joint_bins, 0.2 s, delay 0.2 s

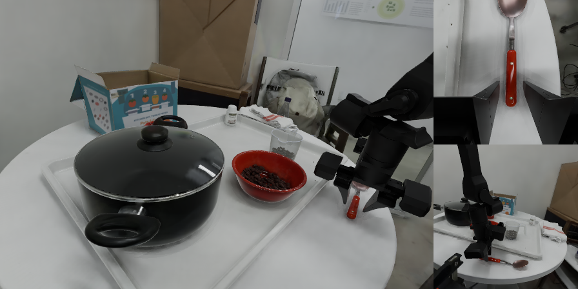R joints -20 116 41 -7 14 60, 257 -138 18, 4 -27 -96, -99 -16 0, 33. Camera 217 367 318, 60 -67 -45, -70 -70 11

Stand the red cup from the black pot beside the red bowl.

135 109 138 116 119 113 47
